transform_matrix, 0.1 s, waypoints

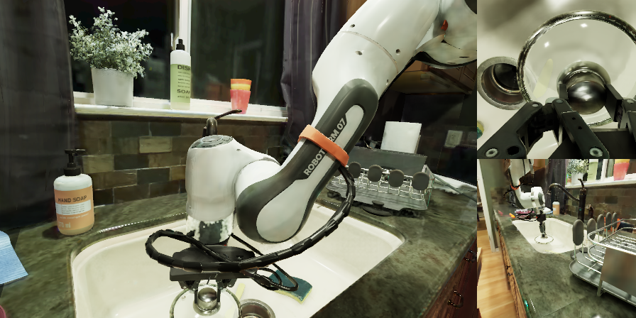R 513 401 -107, 12 -8 -99, 45 89 -2, 43. Camera 129 602 280, 82 -55 -19, -54 -84 7
matrix: -0.887 0.447 0.117 0.513 0.440 0.894 -0.082 0.401 -0.141 -0.021 -0.990 -0.107; gripper: 0.043

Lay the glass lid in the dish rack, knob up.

matrix: -0.889 0.441 0.123 0.500 0.437 0.898 -0.060 0.328 -0.136 0.001 -0.991 -0.039; gripper: 0.003
